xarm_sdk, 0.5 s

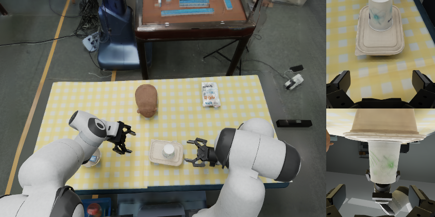R 345 -180 127, 24 97 -3, -97 24 -2, 85. L 400 99 153, -14 -63 -77, -98 22 0, 85. Camera 79 -49 1147, 45 -2 -89, -7 -100 -1
right.set_servo_cartesian([345.2, -179.9, 126.8, -146.9, 88.0, -71.0])
right.set_gripper_position(850)
left.set_servo_cartesian([399.6, 98.8, 152.6, -180.0, -40.0, -102.8])
left.set_gripper_position(848)

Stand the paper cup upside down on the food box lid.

right.set_servo_cartesian([338.2, -181.5, 135.9, -186.4, 87.9, -109.0])
left.set_servo_cartesian([399.6, 98.7, 152.6, -179.9, -40.0, -102.8])
left.set_gripper_position(846)
